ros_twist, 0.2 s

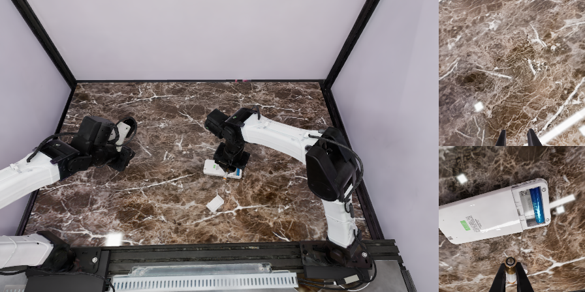R 265 -88 71, -7 9 -99, -42 -90 -5, 9. L 294 226 136, 50 -29 -81, -50 -87 0, 21. Camera -114 -30 838, 52 -3 -85, -3 -100 2

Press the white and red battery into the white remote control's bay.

right_twist: {linear: {x: 0.054, y: -0.025, z: -0.021}, angular: {x: -0.06, y: -0.12, z: 0.30}}
right_gripper: {position: 0.000}
left_twist: {linear: {x: 0.000, y: 0.000, z: 0.000}, angular: {x: 0.00, y: 0.00, z: 0.00}}
left_gripper: {position: 0.020}
